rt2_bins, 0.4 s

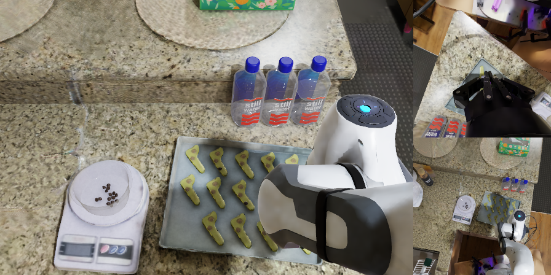R 334 -125 58, -3 2 -100, -14 99 3, 6. Camera 90 180 812, 55 -24 -80, -37 -93 2

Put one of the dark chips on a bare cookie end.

0 128 129 117 129 127 129 255
